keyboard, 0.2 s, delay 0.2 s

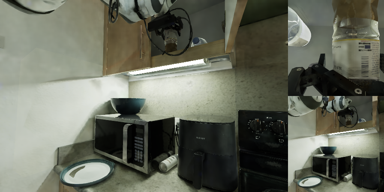R 159 -391 735, 48 35 80, -86 0 52, 88. Camera 371, 0 -6 100, 100 -1 0

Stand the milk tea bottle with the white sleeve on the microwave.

> x40
